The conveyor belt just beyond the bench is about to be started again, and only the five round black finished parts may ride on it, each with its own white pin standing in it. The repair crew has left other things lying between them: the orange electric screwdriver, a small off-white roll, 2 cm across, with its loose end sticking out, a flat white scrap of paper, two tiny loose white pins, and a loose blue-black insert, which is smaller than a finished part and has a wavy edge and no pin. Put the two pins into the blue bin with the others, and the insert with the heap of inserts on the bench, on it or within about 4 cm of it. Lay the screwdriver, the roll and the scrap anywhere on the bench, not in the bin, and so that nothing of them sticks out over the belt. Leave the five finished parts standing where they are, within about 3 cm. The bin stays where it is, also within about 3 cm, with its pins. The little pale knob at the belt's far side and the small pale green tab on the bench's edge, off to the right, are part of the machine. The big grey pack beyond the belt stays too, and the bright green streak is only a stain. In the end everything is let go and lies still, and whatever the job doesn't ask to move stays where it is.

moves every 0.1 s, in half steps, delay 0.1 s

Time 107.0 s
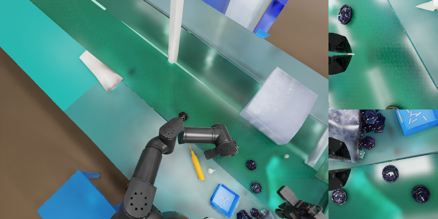C570 R642772214500600500580500560016e624704136 L604794289539591510471503596002e503708287

L513462344494514506500e534492485
L495460337496516510500e535492484
L473462339496516516500e536490482
L458464347498518517500e536488482
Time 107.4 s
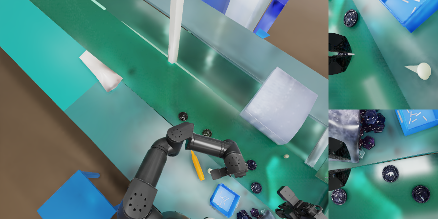C570 R642772214500600500580500560016e624704136 L604786258534594503478505597002e510706284

L443468366499520518500e532488484
L432472383502520521500e529490484
L431474407503518520500e526490484
L437480427505516515500e521492487
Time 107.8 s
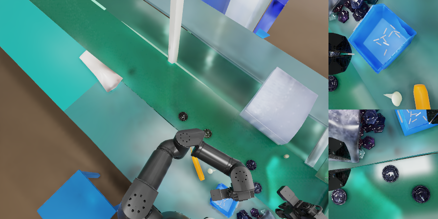C570 R642772214500600500580500560016e624704136 L593779233520598499489503599002e516704281

L449486452505512513500e515494490
L467492468503510508500e511496491
L487498488502504504500e506498497
L494500494
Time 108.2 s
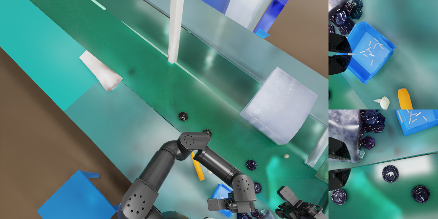C570 R642772214500600500580500560016e624704136 L584776224513599500496500600002e519703279

L497502500
hold
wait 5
L503528500e498512493
L506590500e497538480
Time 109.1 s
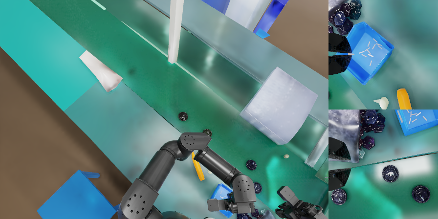C570 R642772214500600500580500560016e624704136 L584777224513599501496500600002e519704279

L497640497e492558468
L484624496e489552471
L484560496e494526486
L494514497
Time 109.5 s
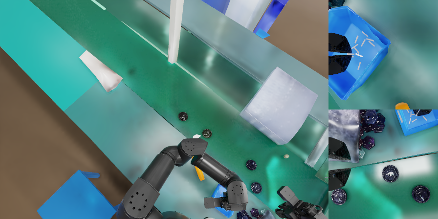C570 R642772214500600500580500560016e624704136 L584798224513599501496500600002e518711274

hold
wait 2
L500500497500500500514
L501498499500500500514
L500500500500500500512
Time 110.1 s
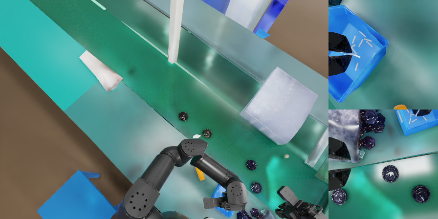C570 R642772214500600500580500560016e624704136 L584799224512599500496500600007e518712274

L499500501500500500505
hold
hold
hold
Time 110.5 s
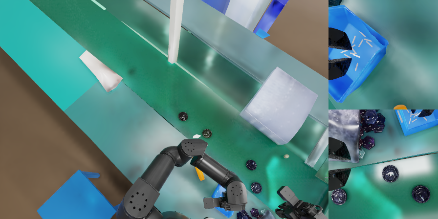C570 R642772214500600500580500560016e624704136 L584799224512599500496500600015e518711274

hold
L501484499e500494503
L507442498e503482511
L510396498499498499500e505466521
L510370501e505456527
L504378504501502496500e503458525
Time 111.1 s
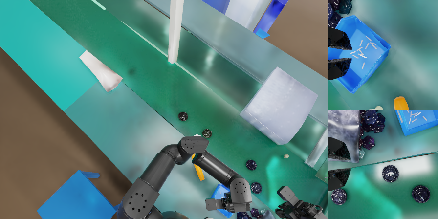C570 R642772214500600500580500560016e624704136 L584785223511599500496500600015e519708276

L503414503e502470516
L503462500e502488507
L501490501
hold
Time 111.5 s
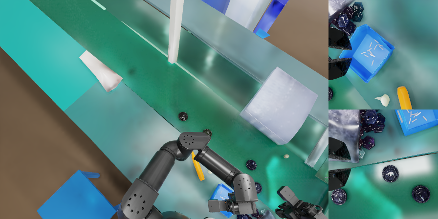C570 R642772214500600500580500560016e624704136 L584772224513599501497500600015e519703279

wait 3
L504500504e499500501
L512506514496496496500e490504507
L522516529493494490500e476510513
L528526549491492486500e464514521
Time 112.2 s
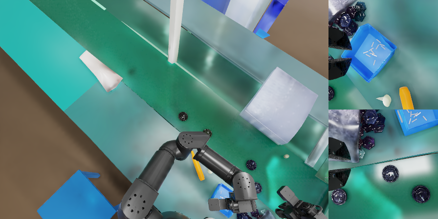C570 R642772214500600500580500560016e624704136 L586772225515599499496502600015e518703280

L530532567493488485500e455516524
L528536587494488483500e444518527
L517542604494488483500e436520527
L503548624495488485500e426520529
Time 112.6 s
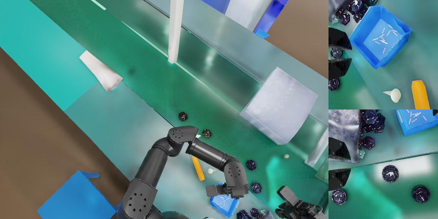C570 R642772214500600500580500560016e624704136 L592778240528596495490508599015e508706285

L487554639500490489500e421516527
L464558651501490493500e420512523
L442560654503490497500e417510520
L419560658506490503500e417506518
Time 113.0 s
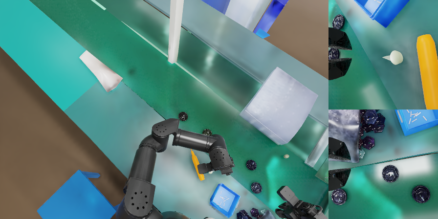C570 R642772214500600500580500560016e624704136 L589789267537593497486509599015e493709290

L403556651507492507500e421502513
L393548644506492508500e424498510
L387540630506492511500e431494509
L390532613505492513500e441492504
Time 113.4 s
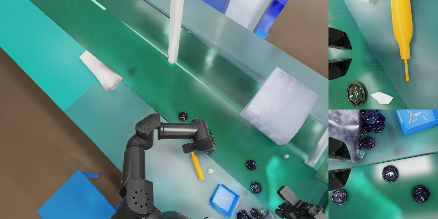C570 R642772214500600500580500560016e624704136 L570799297533594503481503598015e477709293

L402524589503494511500e453494503
L424516566503494508500e463494501
L453510538502496507500e480496500
L479506513e494500500
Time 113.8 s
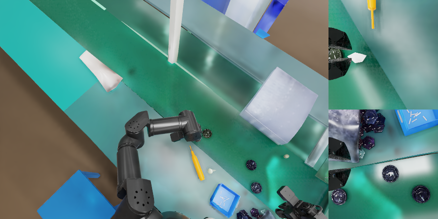C570 R642772214500600500580500560016e624704136 L553803314526596507478499597015e468708294

L494502503
hold
hold
hold
L500506500500500500519
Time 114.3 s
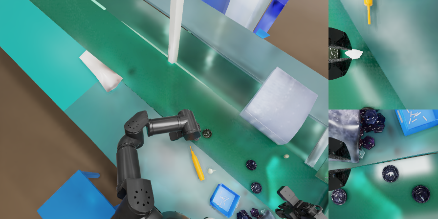C570 R642772214500600500580500560016e624704136 L551804315525597507477499597015e468708294

L500510500500500500519
L501514499500500500515
L501514496500500500506
L501514496
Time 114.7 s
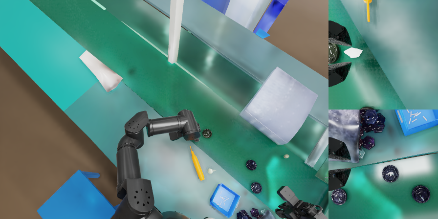C570 R642772214500600500580500560016e624704136 L551805315525596507477499597033e468708293

L500512497
L500512497
L501512496
L501512496
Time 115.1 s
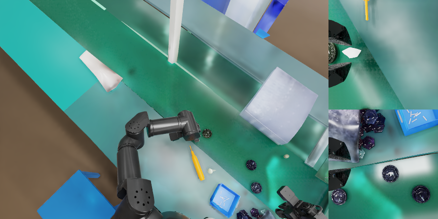C570 R642772214500600500580500560016e624704136 L552806315526596508477499597034e468709293

L501510496
L501510496
L501512496
L501512496
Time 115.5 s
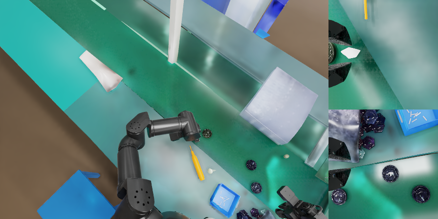C570 R642772214500600500580500560016e624704136 L552808315526596508477499597034e469710293

L500512497
L500510497
L498508496
L498506496
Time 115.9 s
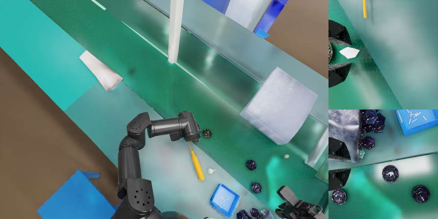C570 R642772214500600500580500560016e624704136 L553809316526596507477499597034e470710293

L498506496
L498506496
L497506494
L497506494
L497506494
L497506494
L497506494
L497506494
L497506494
L497506494
L497506494
L497502494499500501495
L497500494499500501495
L496500496499500501495
L497500497499500501495
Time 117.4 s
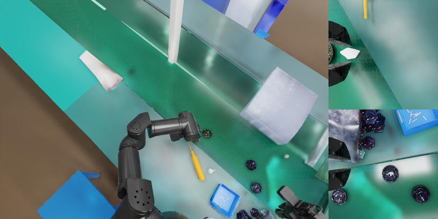C570 R642772214500600500580500560016e624704136 L553809315526596507477499597031e470710293

L496500499499502501495
L497500500500500500495
L496500502501500501495
L497500503500500500495
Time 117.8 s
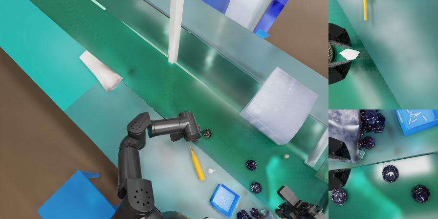C570 R642772214500600500580500560016e624704136 L553809315526596507477500597026e470710293

L497502503500500500495
L497502503500500500495
L499500501501500501495
L499500501501500501495
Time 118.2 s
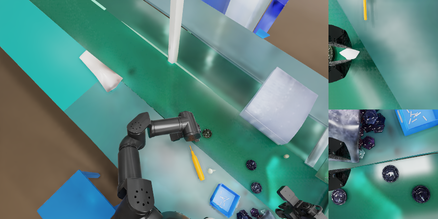C570 R642772214500600500580500560016e624704136 L553809315526596506477500597022e470710293

L499502501500500500509
L500480500e496494504
L500440500e490480510
L507420501e489474512
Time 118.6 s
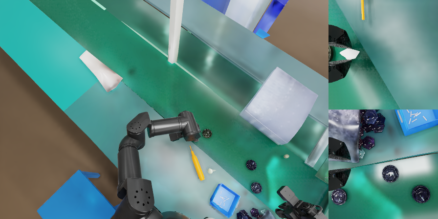C570 R642772214500600500580500560016e624704136 L551807314524597506477499597022e469709293

L516444507e495484509
L511480503
L508492497
L508492497
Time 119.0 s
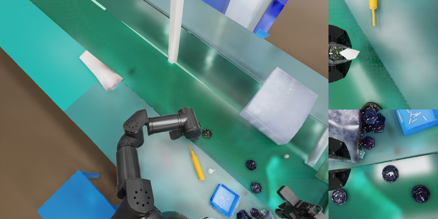C570 R642772214500600500580500560016e624704136 L551799315525597507477499597022e468707294

L510492498
L510494498
L507496498
L506496500
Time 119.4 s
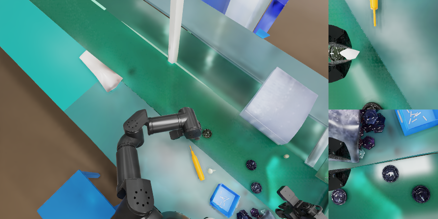C570 R642772214500600500580500560016e624704136 L552799315525597507477499597022e468706294

L504498498
hold
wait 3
L487502499e487498499
L453506491501506499500e450492497
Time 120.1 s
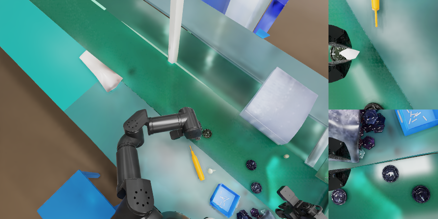C570 R642772214500600500580500560016e624704136 L552799315526596507477499597022e466706294

L408508478503514500500e408478492
L376508459501520501500e385464487
L373504440499522504500e385452482
L385500432497522506500e405450481
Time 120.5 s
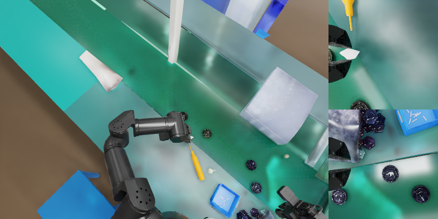C570 R642772214500600500580500560016e624704136 L539799311528596506486498599022e453703293

L422498448496516504500e439462486
L463500475497506503500e473482494
L489502495
L496502499
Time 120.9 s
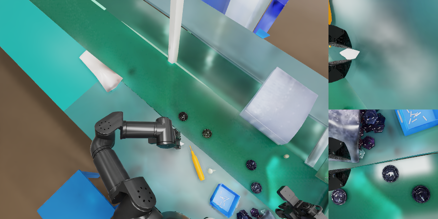C570 R642772214500600500580500560016e624704136 L524798302526596501496500600022e440695291

L494502500
L493502499
L494502497
L497502497
hold
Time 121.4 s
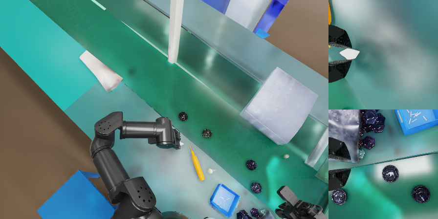C570 R642772214500600500580500560016e624704136 L523798301526596501496500600022e439695290

hold
L499504501
L499506501
L500508500
L501510499
L500510500
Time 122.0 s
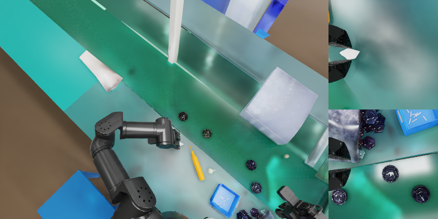C570 R642772214500600500580500560016e624704136 L523799301526597501496500600022e440696290

L500508500
L501508501
L501510501
L500508500
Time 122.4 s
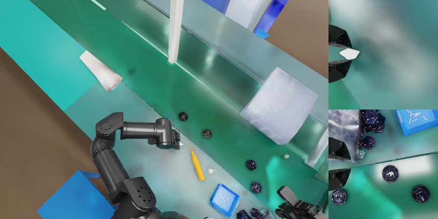C570 R642772214500600500580500560016e624704136 L523801301526597501496500600022e440696290

L500504500
hold
hold
hold
L501500501500500500514
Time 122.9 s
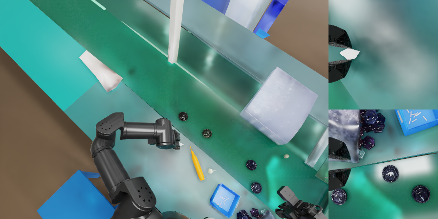C570 R642772214500600500580500560016e624704136 L523802301526597501496500600022e440697290

L501500501500500500512
L501500501500500500509
hold
hold
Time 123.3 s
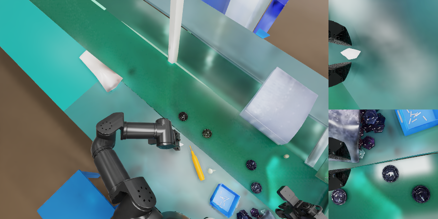C570 R642772214500600500580500560016e624704136 L523802301526597501496500600033e440697290

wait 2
L503462503e494484503
L501396501e483456506
L504374507e479448505
L507424513504500496500e486468500
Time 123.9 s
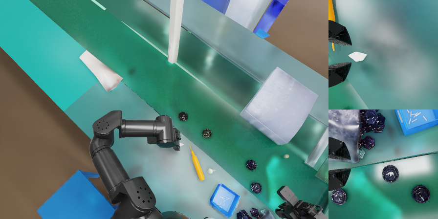C570 R642772214500600500580500560016e624704136 L522790300525597499496502600034e439693291

L503478506
hold
hold
hold
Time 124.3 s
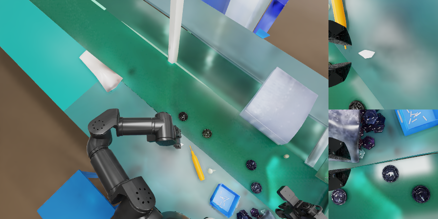C570 R642772214500600500580500560016e624704136 L523784301526597501496501600034e437689291

hold
hold
hold
hold
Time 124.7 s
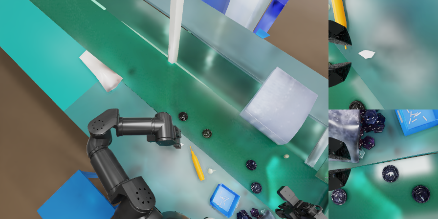C570 R642772214500600500580500560016e624704136 L523784301526597501496500600034e437689291

hold
hold
hold
hold
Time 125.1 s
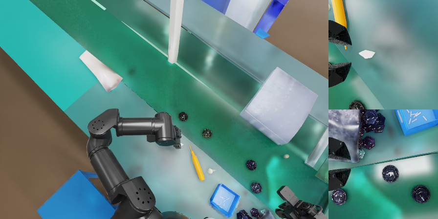C570 R642772214500600500580500560016e624704136 L523784301526597501496500600034e437689291

hold
hold
hold
hold
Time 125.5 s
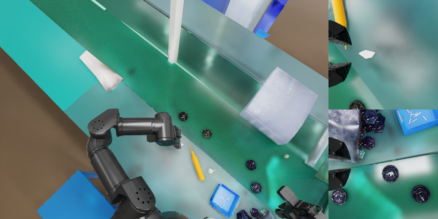C570 R642772214500600500580500560016e624704136 L523784301526597501496500600034e437689291

done
